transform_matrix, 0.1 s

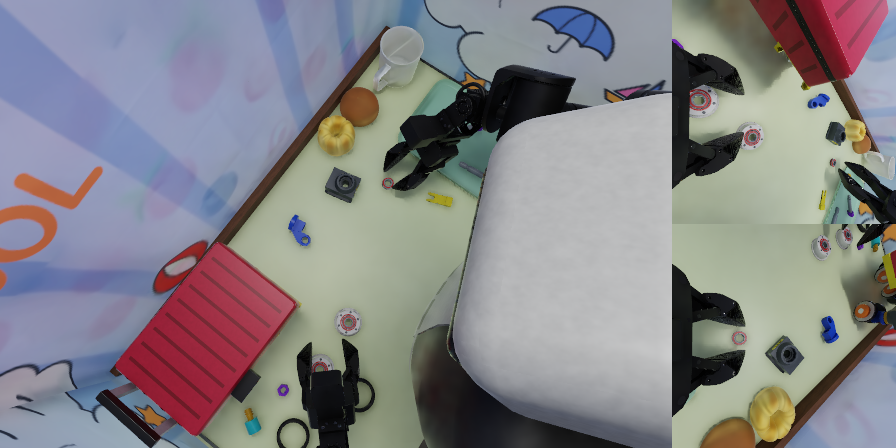R 259 -214 50, 28 45 -85, 86 -52 0, 38. L 171 159 58, 43 -49 -75, -75 -66 0, 59. Camera 200 85 871, 12 -17 -98, -82 -58 0
right matrix: 0.436 0.856 0.277 0.259 0.726 -0.516 0.454 -0.214 0.532 0.004 -0.847 0.050; gripper: 0.038
left matrix: 0.493 -0.755 0.432 0.171 -0.571 -0.656 -0.494 0.159 0.657 -0.003 -0.754 0.058; gripper: 0.059

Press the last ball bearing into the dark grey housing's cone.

left matrix: 0.462 -0.788 0.406 0.178 -0.595 -0.615 -0.517 0.145 0.658 -0.003 -0.753 0.066; gripper: 0.060
